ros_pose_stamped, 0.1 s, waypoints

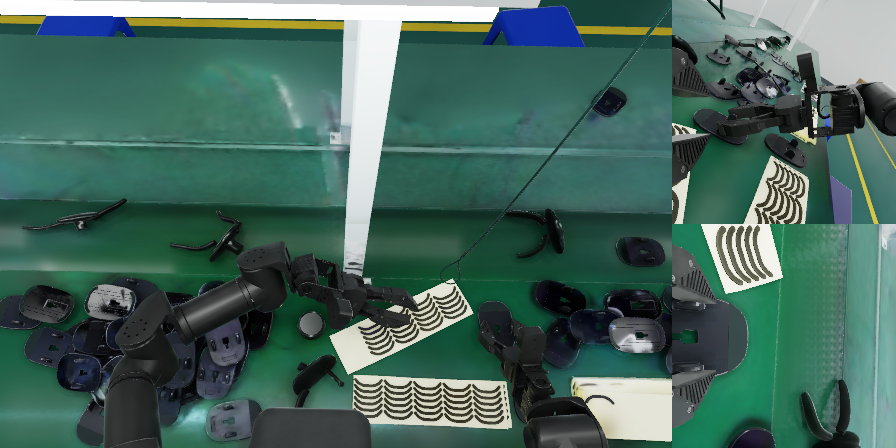R 392 -444 26, 76 5 -64, 7 -100 1, 65. L 379 -200 165, -11 -92 -37, -52 37 -77, 35. Camera 57 -32 1223, 45 0 -89, 2 -100 1
right_pose: {position: {x: 0.3915, y: -0.4438, z: 0.0256}, orientation: {x: -0.906, y: -0.031, z: -0.421, w: 0.011}}
right_gripper: {position: 0.0647}
left_pose: {position: {x: 0.3786, y: -0.1998, z: 0.1647}, orientation: {x: 0.197, y: -0.804, z: 0.526, w: 0.198}}
left_gripper: {position: 0.0350}

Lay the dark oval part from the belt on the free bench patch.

right_pose: {position: {x: 0.3910, y: -0.4432, z: 0.0270}, orientation: {x: -0.907, y: -0.030, z: -0.419, w: 0.017}}
right_gripper: {position: 0.0235}
left_pose: {position: {x: 0.3786, y: -0.1999, z: 0.1648}, orientation: {x: 0.199, y: -0.803, z: 0.526, w: 0.196}}
left_gripper: {position: 0.0348}
